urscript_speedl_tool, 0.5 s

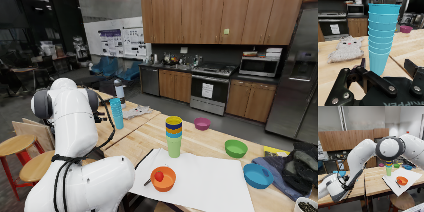R -409 525 964, 85 26 46, 47 -1 -88, 88. Camera 655, -2 43 90, 100 5 0

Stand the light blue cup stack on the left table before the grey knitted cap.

halt
